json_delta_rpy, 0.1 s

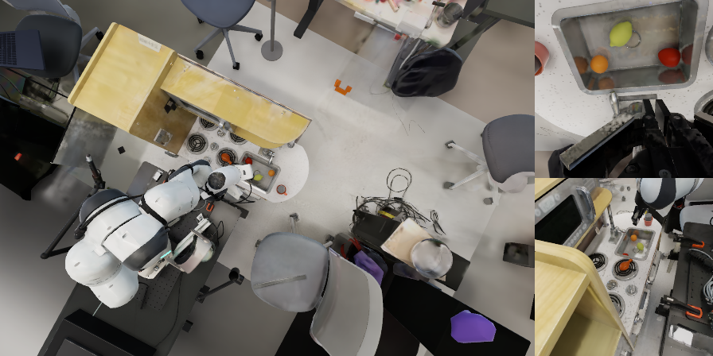R 561 -196 159, 32 -11 -94, 11 99 -8, 10. Camera 492 -351 1275, 7 4 -100, 49 -87 0

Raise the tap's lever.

{"arm": {"position": {"x": 4.7, "y": -9.5, "z": -9.9}, "rotation": {"roll": -0.7, "pitch": -1.0, "yaw": 0.2}, "grip": 0.12}}
